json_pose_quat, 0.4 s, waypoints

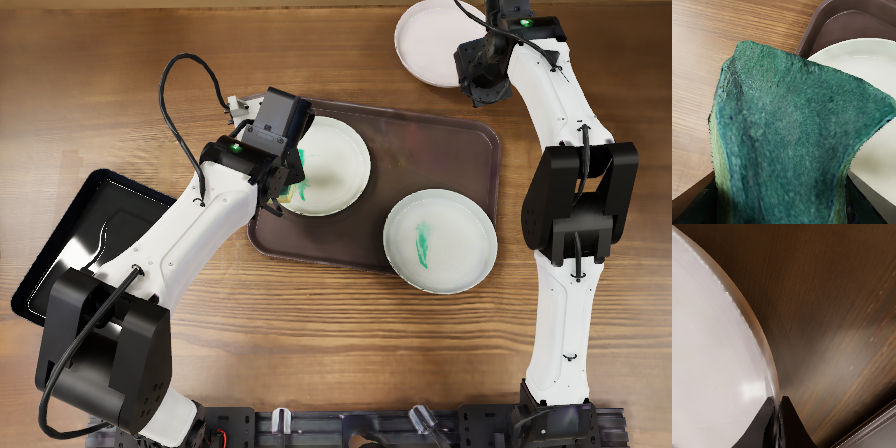R 561 -199 55, 33 12 -94, -89 -28 -35, 3. L 386 133 120, 47 11 -88, 27 -96 3, 52. Camera 29 29 904, 31 0 -95, -1 -100 0
{"right": {"position": [0.561, -0.199, 0.055], "rotation": [0.145, -0.795, 0.581, -0.099], "gripper": 0.003}, "left": {"position": [0.386, 0.133, 0.120], "rotation": [0.021, -0.959, -0.134, -0.247], "gripper": 0.052}}

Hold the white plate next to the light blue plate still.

{"right": {"position": [0.557, -0.194, 0.026], "rotation": [0.132, -0.792, 0.588, -0.095], "gripper": 0.000}, "left": {"gripper": 0.011}}
